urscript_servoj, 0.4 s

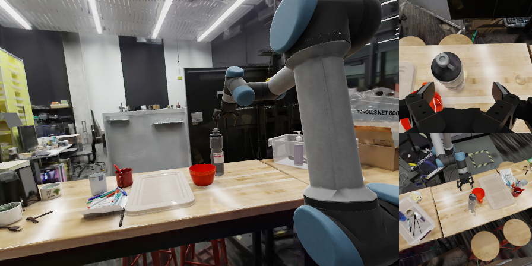R joints -209 -78 94 -140 -90 1, 666 -218 289, 49 -27 -83, -50 -87 -1, 84. Camera -25 535 382, 76 -63 -13, -64 -76 -6
servoj([-3.6499, -1.3559, 1.6369, -2.4448, -1.5739, 0.0183])
rq_move(3)

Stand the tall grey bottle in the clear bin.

servoj([-3.5897, -1.3184, 1.6116, -2.4665, -1.5927, 0.0255])
